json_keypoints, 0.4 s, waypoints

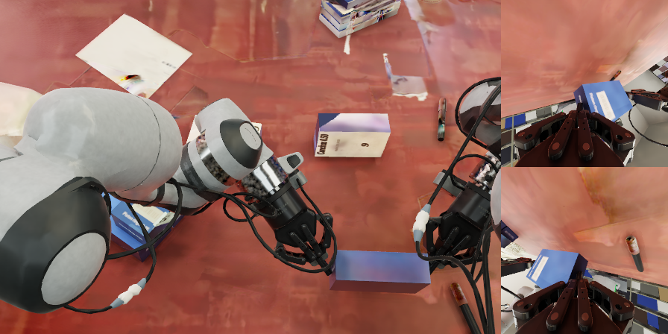R 364 -353 109, -58 54 -60, -39 -84 -38, 0. L 365 -173 107, -58 -60 -55, 43 -80 42, 0. Camera -13 -47 953, 58 2 -82, 3 -100 0
{"right": {"points": [433.7, -418.4, 181.5, 367.8, -344.7, 112.8, 359.9, -361.5, 105.3]}, "left": {"points": [435.0, -100.3, 172.5, 369.4, -180.8, 111.4, 360.7, -164.6, 102.8]}}

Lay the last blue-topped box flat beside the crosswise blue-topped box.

{"right": {"points": [448.0, -332.2, 213.0, 385.4, -259.2, 140.5, 379.7, -276.0, 131.2]}, "left": {"points": [417.4, -52.8, 211.6, 375.6, -144.8, 146.2, 366.0, -130.7, 135.5]}}
